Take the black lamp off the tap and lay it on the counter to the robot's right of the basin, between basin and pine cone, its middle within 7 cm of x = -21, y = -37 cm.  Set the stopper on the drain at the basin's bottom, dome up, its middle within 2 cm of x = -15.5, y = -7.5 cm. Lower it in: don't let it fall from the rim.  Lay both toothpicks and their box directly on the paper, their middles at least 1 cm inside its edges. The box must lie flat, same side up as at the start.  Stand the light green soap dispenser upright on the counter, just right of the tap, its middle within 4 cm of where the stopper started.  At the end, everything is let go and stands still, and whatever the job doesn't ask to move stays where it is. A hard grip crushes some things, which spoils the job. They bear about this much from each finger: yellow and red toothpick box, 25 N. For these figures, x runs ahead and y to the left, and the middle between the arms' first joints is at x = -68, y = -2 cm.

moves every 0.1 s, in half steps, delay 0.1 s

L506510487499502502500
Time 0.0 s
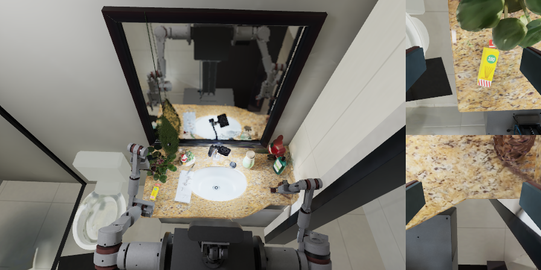C555 R613817366499597524600502496079e632811303 L414812393504600500600496495080e407800339

R504506498 L508518472499508502500
R504506498 L516538456496512502500
R502502497 L521556443495514504500
R502502497 L521572447495514504492
R503504499 L518584452493514503492
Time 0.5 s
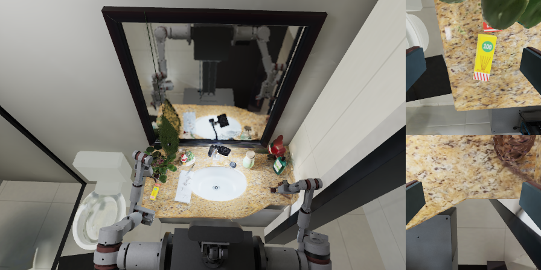C555 R613817366499597524600502496079e632811303 L419821384501600498599498489079e407806331

L515576460494512501491e504536437
L510564469496510502495e505530447
L506542478497506501500
L503526483497504501500
L501514491
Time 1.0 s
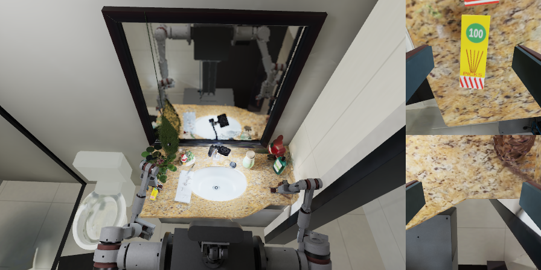C555 R613817366499597524600502496079e632811303 L422838377500600495598499482069e407814317

L499502494
L498498496
hold
L498500496
L498498496
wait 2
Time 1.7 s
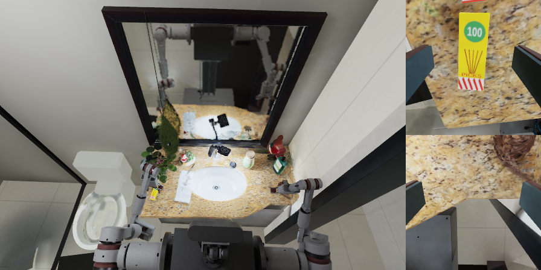C555 R613817366499597524600502496079e632811303 L422839376500600495598500481069e407815316

hold
L499514497500504500495
L499528497500506500495
L499528494500504500490
L499524494500502500490
L499514497500502500490
L499504497500500500490
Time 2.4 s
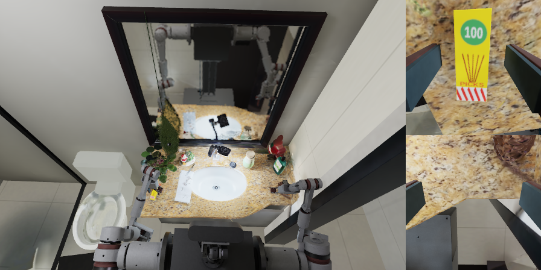C555 R613817366499597524600502496079e632811303 L422845375500600495597499477054e405816312

L500500500500500500490e510502499
L500500500500500500490
L502500501500500500490
L500500500500500500490
L500500500500500500490
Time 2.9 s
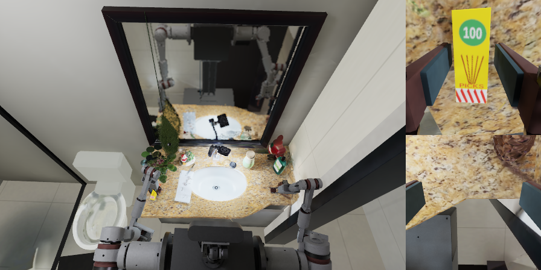C555 R613817366499597524600502496079e632811303 L422845375499600496597500477038e406816312

L500500500500500500490
L500500500500500500490
L500500500500500500490
L500500500500500500490
L500500500500500500490
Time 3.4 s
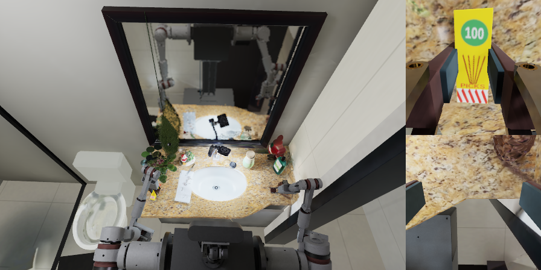C555 R613817366499597524600502496079e632811303 L422845375499600496597500477023e406816312

L500500500500500500495
L500500500500500500495
L500478500500500500495
L500456500500500500505
L501454503
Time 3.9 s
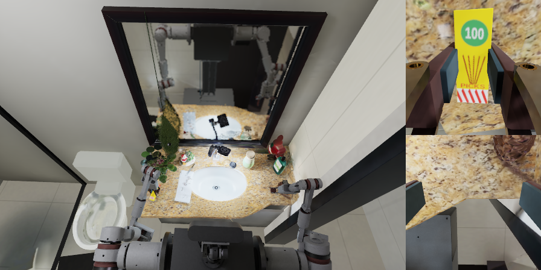C555 R613817366499597524600502496079e632811303 L422842374499600494597500476023e406816313

L501460503
L501480503
L501496503
hold
hold
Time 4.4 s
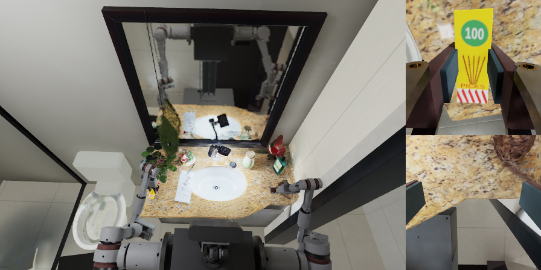C555 R613817366499597524600502496079e632811303 L422836375499600495597500476023e409814317

L519498500500498500500
L538498500
L567496501500494500500
L592494503500492500500
L605496513500494500500
L609500525500492500500
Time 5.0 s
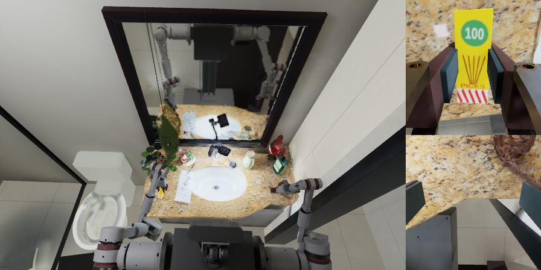C555 R613817366499597524600502496079e632811303 L438835375499600495598500482023e419813319

L607504535500494500500
L603508542498496499500
L588510540498496499500e527474536
L571508537500496500500e509476536
L541518525
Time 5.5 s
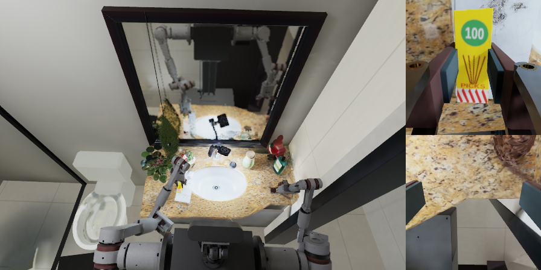C555 R613817366499597524600502496079e632811303 L465837385500600494599499489023e433808326

L522526511
L510528504e472504504
L502528501e461506506
L494516501502500501521
L497504498500498500521
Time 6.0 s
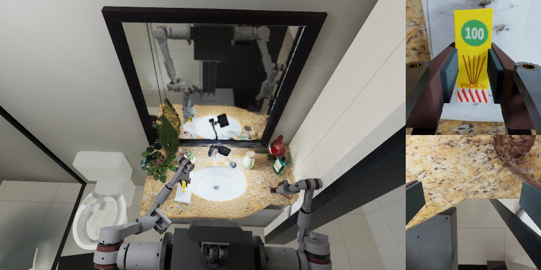C555 R613817366499597524600502496079e632811303 L470843388500600495599500489026e430807329

L498500499500500500515
hold
hold
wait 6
L500480500
L500458500
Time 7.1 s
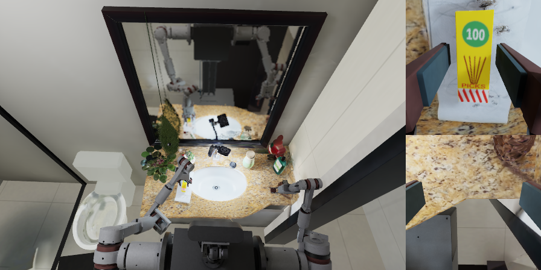C555 R613817366499597524600502496079e632811303 L469843388500600495599500489043e430807329

L519452477500498500508
L538454453503498499508e511496502
L558480428504500498519e508512479
L564506410504498500515
L571526400503498499517
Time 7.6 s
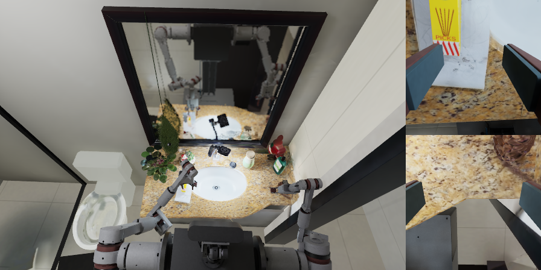C555 R613817366499597524600502496079e632811303 L480834374500600498600500492062e434808326

L570538402503500499509
L558538416503500499511e497524456
L548536429501500498507e491518469
L529526452502502501506
L520516468
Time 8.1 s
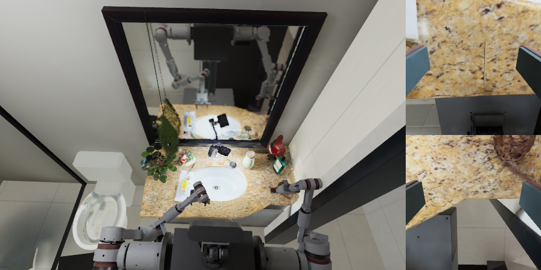C555 R613817366499597524600502496079e632811303 L493842355500600500600500493075e437813314

L511506486
L502502497
hold
hold
L501500498500498500460
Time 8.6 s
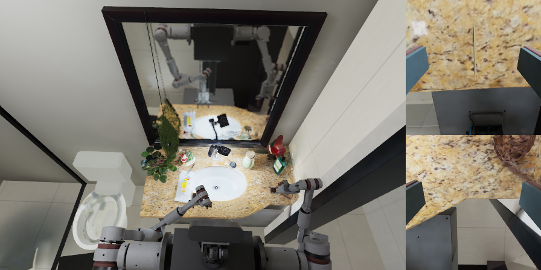C555 R613817366499597524600502496079e632811303 L496843352500600500600500492076e438814312

L500502496500498500460
L500504496500500500460
L500504496500500500468
L501506498500500500484
L501508498500500500494
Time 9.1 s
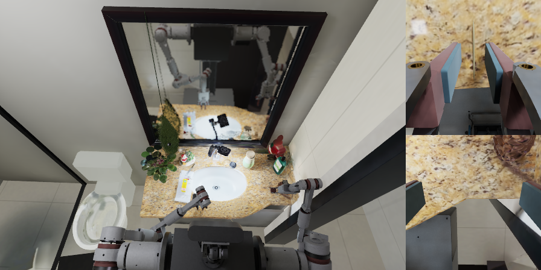C555 R613817366499597524600502496079e632811303 L496844351501600500600499493016e438815311

L498510499
L498512499e485502505
L500510500e487500506
L499506502
hold
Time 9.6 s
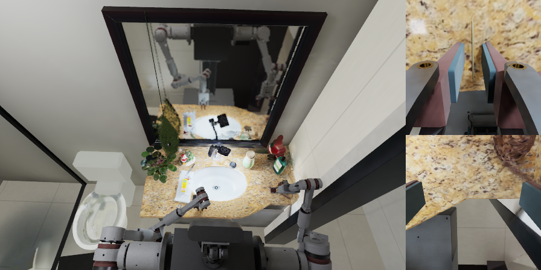C555 R613817366499597524600502496079e632811303 L496846350500600500600500493016e436815311

hold
hold
hold
L500502500500500500490
L502502501500500500490
L498504499500500500494
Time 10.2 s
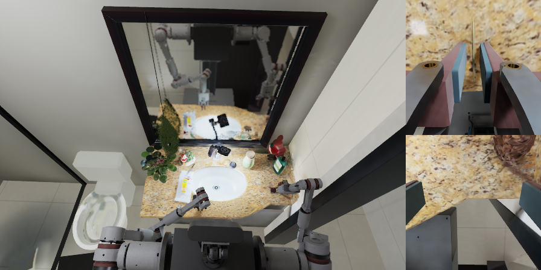C555 R613817366499597524600502496079e632811303 L496846351500600501600500493003e436815311

L493506496
L497500498
hold
hold
L500496500
L500492500
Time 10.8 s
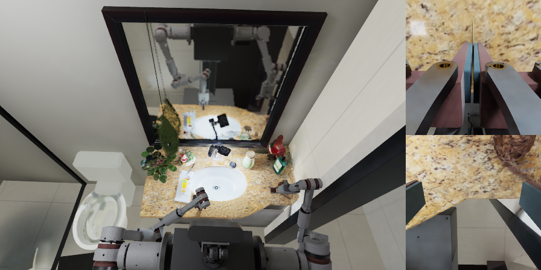C555 R613817366499597524600502496079e632811303 L496846351500600501600500493002e436815311

L500486500
L500480500
L500478500
L502476501
L502486501
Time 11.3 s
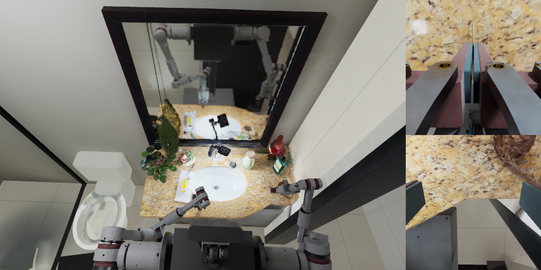C555 R613817366499597524600502496079e632811303 L495842350500600500600500492002e437814312

L502496501
hold
hold
L478500510
L456500518500498500500
L422502532500494500500
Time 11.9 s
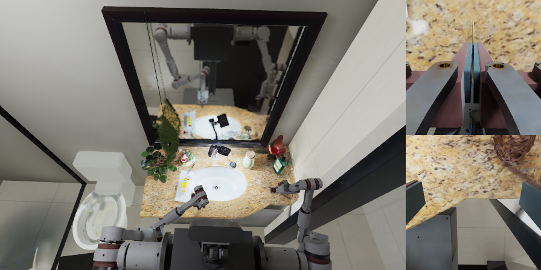C555 R613817366499597524600502496079e632811303 L493841351501600500600499493002e435814313

L396502544500492500500
L389502547500492500500
L390502545500494500500
L419506544
L448512543502496501500
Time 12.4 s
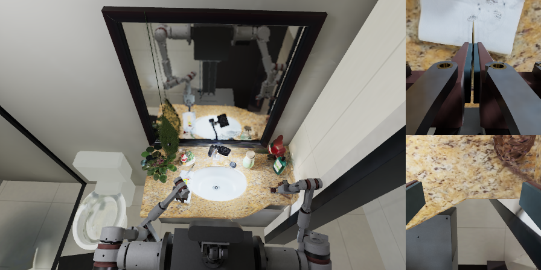C555 R613817366499597524600502496079e632811303 L466842362501600500600499499002e419816315

L473516537
L487518532
L496510518499500502511
L498502503499500502511
L500498500500500500508
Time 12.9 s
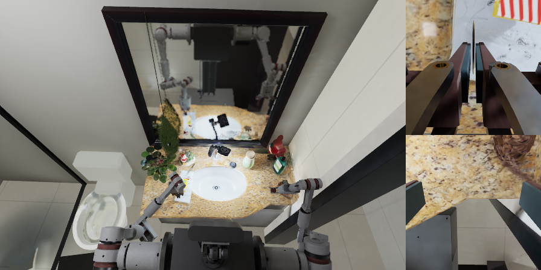C555 R613817366499597524600502496079e632811303 L461845370500600500600500500007e414815318

hold
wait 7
R480512497 L500478500
R463526496 L500456500
R434546490501498498500 L491430506499504497507
R410560487499496497500 L481410512500508496507
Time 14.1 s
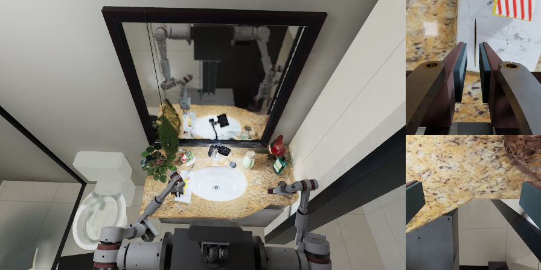C555 R606823366501597525600500495079e627814300 L460836370500600499600500498014e413812322

R394554475495488497500 L443426531502518489535
R384542467495484497500 L406450546500530484532
R381526460493478496500 L401462543498526487540
R379514452490472496500e445504520 L414468537499522490525e450480521
R379512452489466495500e445500525 L441478527500516493523e471486513
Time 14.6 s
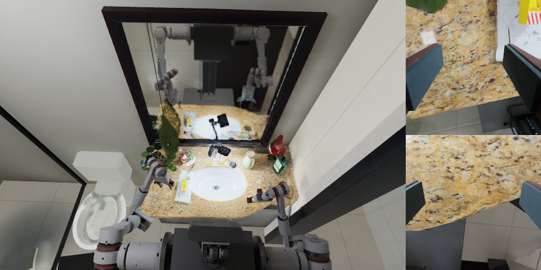C555 R575833356501598519599497512079e612818296 L440822379511599497596488474067e404807330

R382512451487462494500 L463488517499508494512
R382522451486456496500 L481494507499504497506
R384530452485448498500 L496498502
R402534457485452498500
R417534463488456497500
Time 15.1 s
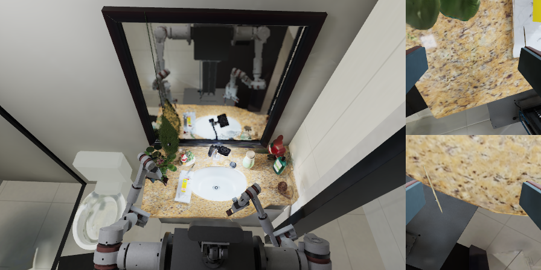C555 R548839344499600506587497549079e598818301 L435820381514599496595486472077e400805332

R443524474490468496500
R464514485494482499500
R483506494497492501500 Le513504498
R497502498 Le513504498
hold
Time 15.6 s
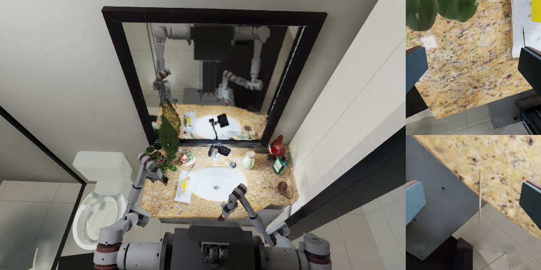C555 R536844339500600500575500566079e593818302 L435820381514599496595486471077e401805332

hold
hold
hold
R506500501500500500460
R512502503500500500460
R511504502500500500460
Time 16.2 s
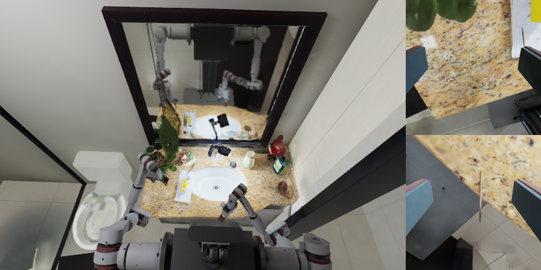C555 R537844339500600500575500566059e593818302 L435820381514599496595486471077e402805332

R511504502500500500467
R506506501500500500482
R502508501500500500493
R500510500
R500510500
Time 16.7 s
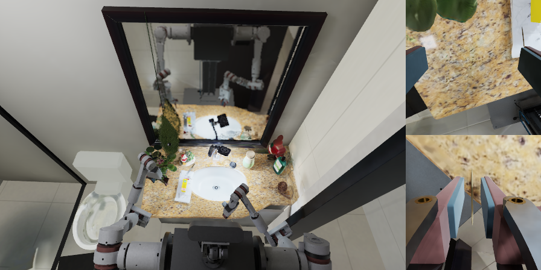C555 R538845340499600501575500566015e595818302 L435820381514599496595486471077e402805332

R501508498
R501506498
R500504500
hold
hold
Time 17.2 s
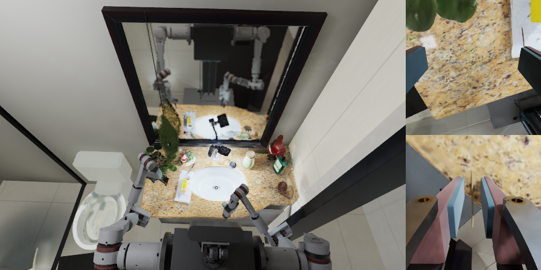C555 R538847340499600500575500566015e595818301 L435820381514599496595486471077e402805332

hold
R500502500
R500504500
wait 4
R500500500500500500490
R500500500500500500490
R500500500500500500495
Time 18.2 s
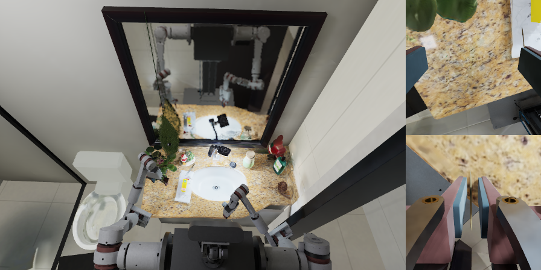C555 R538847340499600501575500566006e596818301 L435820381514599496595486471077e402805332

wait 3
R500496500
R500492500
R500486500
R500480500
R499476502
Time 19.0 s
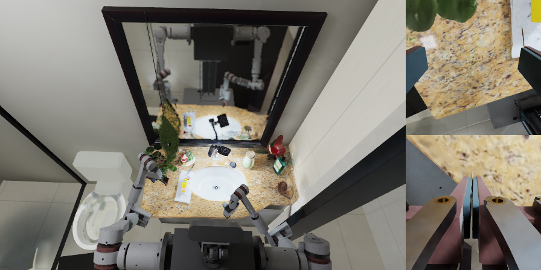C555 R539846339500600500575500566001e595818301 L435820381514599496595486471077e402805332

R499474502
R499486502
hold
hold
hold
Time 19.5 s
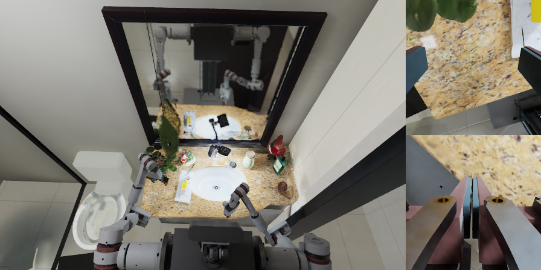C555 R539842340500600500574500567001e593817304 L435820381514599496595486471077e402805332

R484498514499508502500
R471496529501516503500
R444494545499528506500
R423494561496538510500
R401494550497542512500
R388496534497546512500
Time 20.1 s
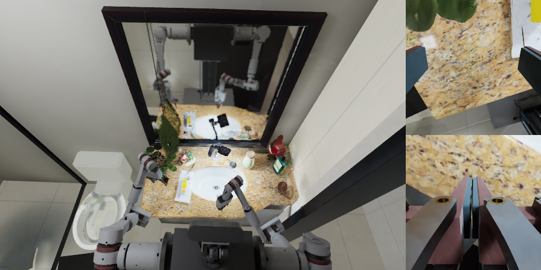C555 R525841351494600499589506545001e581814307 L435820381514599496595486471077e402805332

R379496525497546512500
R376496518497546512500e431474502
R377496521496546514500e441472508
R382496528497546512500
R390498526498542511500
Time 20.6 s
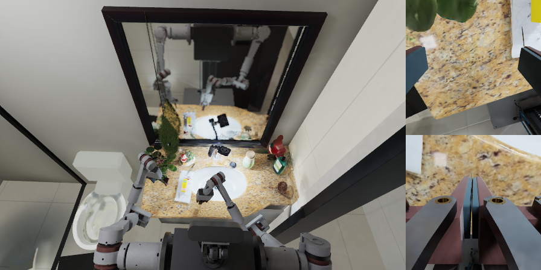C555 R489841360482598503598518495001e561807308 L435820381514599496595486471077e402805332

R397498526498538511500e474468535
R430506530498526508500e503474556
R464512539501512503500
R484514534500506500505
R495516527498500499505e516486538
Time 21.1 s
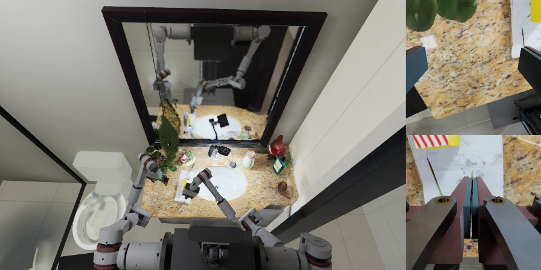C555 R473842368477597507593524473001e554800313 L435820381514599496595486471077e402805332

R498508515500500500512e517492529
R505502508501500498511
R500500500500500500507
hold
hold
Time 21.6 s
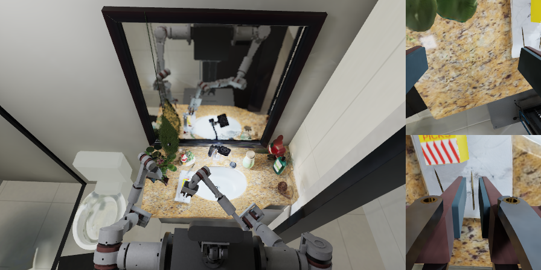C555 R472843371477597507593524474011e556798319 L435820381514599496595486471077e402805332

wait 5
R504480500
R506460501
R517430506504500498500
R529408511509502494500e518468558
R551406529519504488520e530462570
R575412546527502479520
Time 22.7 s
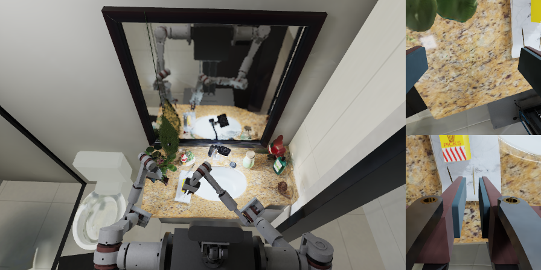C555 R477827371480597511594522473015e557793325 L435820381514599496595486471077e402805332

R578414545529504476527
R576414544531506477517
R578416545530504478525
R579416546530504478516
R579416551530508478525
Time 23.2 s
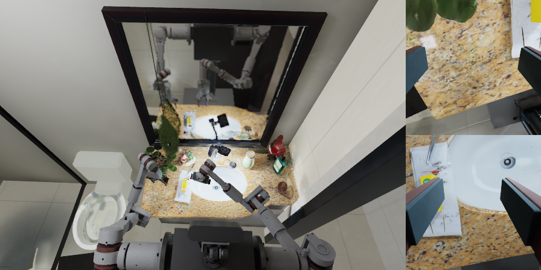C555 R501802384505592540596507473060e564782340 L435820381514599496595486471077e402805332

R577418554529508480517
R575426562528508482512
R571430567529512483500e523476524
R561444565524512487500e514490511
R545460556519510493500
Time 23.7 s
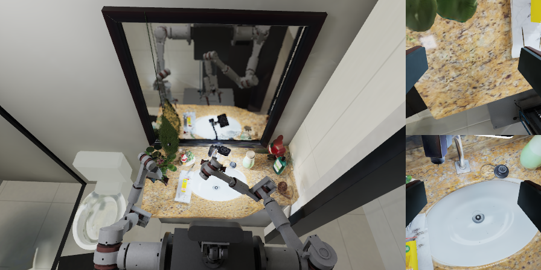C555 R519784399523577559594499465077e570774349 L435820381514599496595486471077e402805332

R533472541514508497500
R523482528508504498500
R512492512e492512490
R503498502e485516486
R497504498
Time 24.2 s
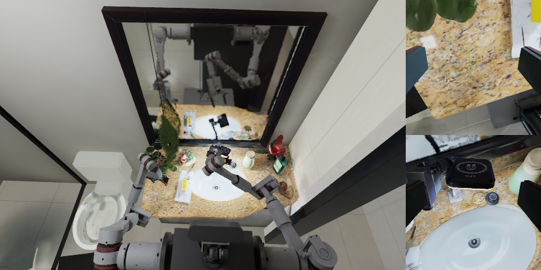C555 R527778408528570565592500460077e573773351 L435820381514599496595486471077e402805332

hold
hold
hold
R505512510
R508524521
R511536528
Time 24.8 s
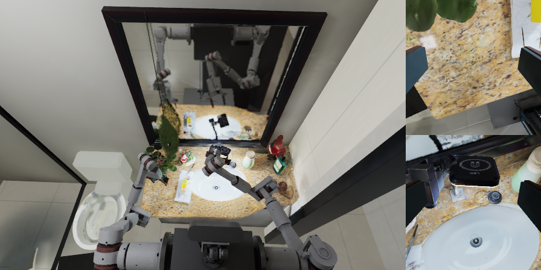C555 R526779409527570565592501461077e573775349 L435820381514599496595486471077e402805332

R514542534e503538476
R517540534e500538474
R512540526
R512530522
R511522516
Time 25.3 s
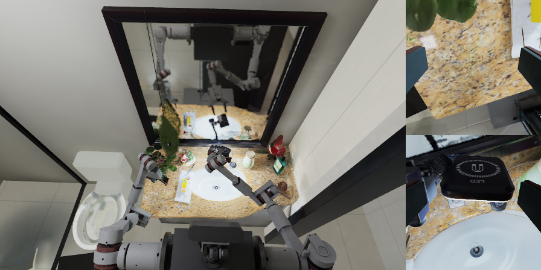C555 R529789418527570565592500461077e575782346 L435820381514599496595486471077e402805332

R506510509500502500490e495512490
R502502504500502500490e491508492
R498502499500500500481
R498500499500500500481
R500500500500500500490
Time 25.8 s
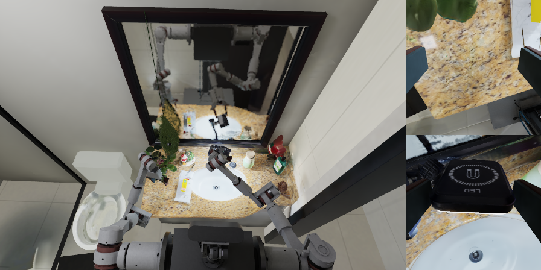C555 R531791420529570565591500459068e576783344 L435820381514599496595486471077e402805332

R500500500500500500490
R500500500500500500490
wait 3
R502494504
R504486509
R504482512
R505482510
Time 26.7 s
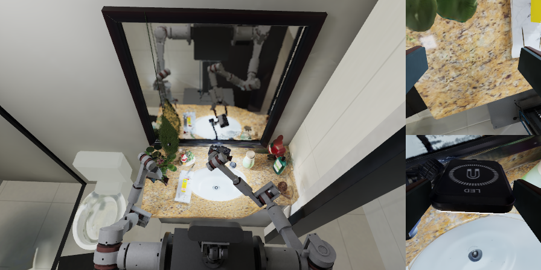C555 R531790420528571564592499460068e576783345 L435820381514599496595486471077e402805332

R508470517e487490502
R510456525e482484506
R508462521
R505472515
R503486507
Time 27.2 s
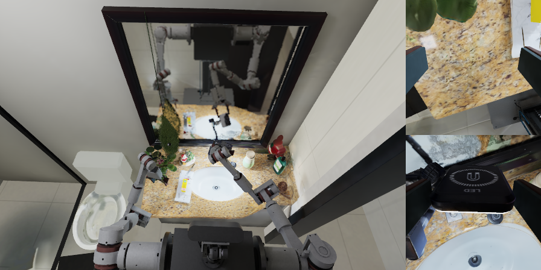C555 R534782425529571565591500460068e574779347 L435820381514599496595486471077e402805332

R501496503
hold
hold
R518498490
R538496481
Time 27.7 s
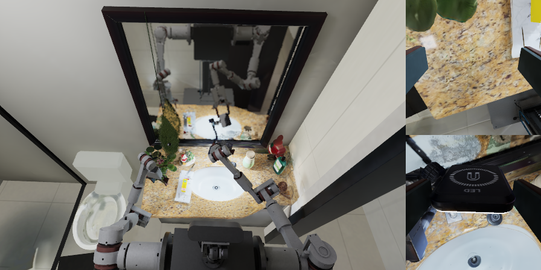C555 R535781425529570565591500459068e576780347 L435820381514599496595486471077e402805332

R565502467501502498490
R585510453503506499490
R587534443510520499490e540568454
R581556437515530498490e529580438
R571574431517534499490
